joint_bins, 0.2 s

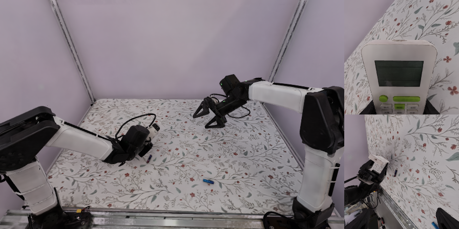R joints 24 111 90 -46 -46 27, 353 -110 170, -3 77 -64, 11 -63 -77, 88. L joints -49 101 42 17 -34 15, 337 149 72, 84 -12 -54, -45 -69 -56, 55. Camera -175 -5 653, 76 3 -65, 3 -100 -2

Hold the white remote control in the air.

134 146 148 112 110 135 241 113 135 117 167 117 158 84
